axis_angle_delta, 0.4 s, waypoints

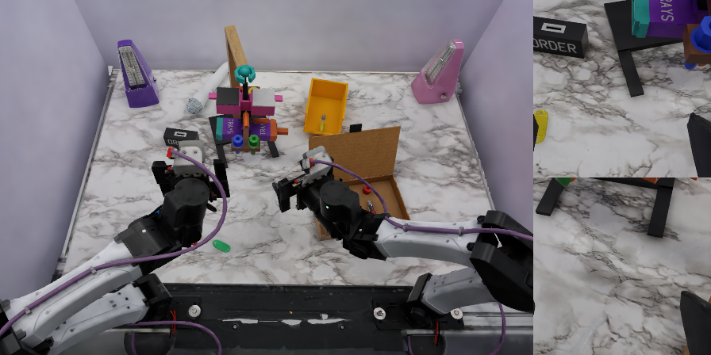R 278 -9 152, 85 49 -20, 50 -87 -1, 81. L 256 197 224, 98 2 -20, 3 -100 4, 83. Camera -175 60 936, 50 -1 -87, 0 -100 1

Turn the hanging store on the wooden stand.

right position: 2.0 5.7 4.4; rotation: -0.10 0.25 -0.96 20.1; gripper: 8.4
left position: -5.5 8.2 1.4; rotation: 0.75 0.62 -0.26 3.7; gripper: 8.4
